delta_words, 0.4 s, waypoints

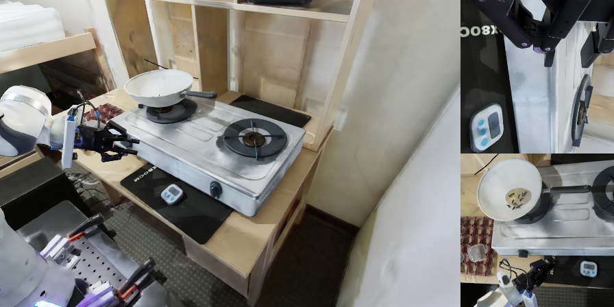R -312 475 584, 92 38 13, 32 -89 34, 35. Camera 624, 0 65 76, 100 1 0

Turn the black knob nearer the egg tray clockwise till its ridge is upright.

R left 149 down 58 away 69 tipaway 13 ccw 26 tipright 1 close 1
